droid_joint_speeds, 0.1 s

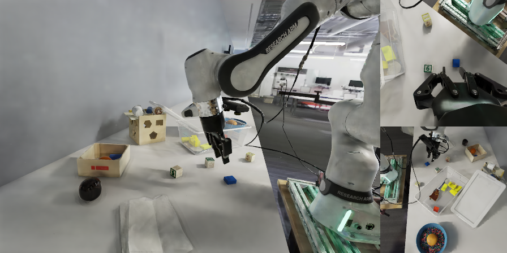R joints 6 -4 2 -139 -8 116 -23, 383 31 81, -31 -17 -94, -60 80 5, 47. Camera 357 616 358, 23 -93 -29, -96 -27 8

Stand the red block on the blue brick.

[-0.08, -0.05, -0.10, 0.14, -0.20, -0.16, -0.25, 0.46]
